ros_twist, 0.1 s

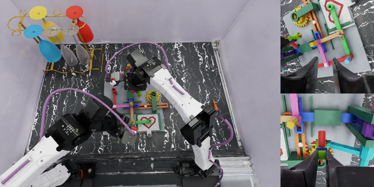R 372 1 150, 4 42 -91, 100 7 7, 13. L 204 56 224, 13 -66 -74, -85 31 -42, 26. Camera 73 -3 839, 37 -2 -93, -2 -100 1

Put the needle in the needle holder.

right_twist: {linear: {x: -0.001, y: 0.023, z: -0.003}, angular: {x: -0.06, y: -0.03, z: 0.00}}
right_gripper: {position: 0.009}
left_twist: {linear: {x: 0.000, y: 0.000, z: 0.000}, angular: {x: 0.00, y: 0.00, z: 0.00}}
left_gripper: {position: 0.027}
